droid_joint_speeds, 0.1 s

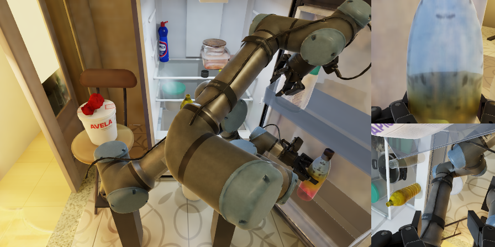R joints -135 -42 -113 -105 118 36, 122 -357 519, 44 22 -87, -87 -13 -48, 57. L joints -152 -152 -86 23 26 30, 14 -594 154, -63 -73 -26, -76 65 4, 68. Camera -567 -10 878, 80 -3 -60, -3 -100 2

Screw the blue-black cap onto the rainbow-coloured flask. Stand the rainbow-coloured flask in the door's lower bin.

[0.00, 0.00, 0.00, 0.00, 0.00, 0.00, 0.36, 0.00, 0.00, 0.00, 0.00, 0.00, 0.00, 0.00]
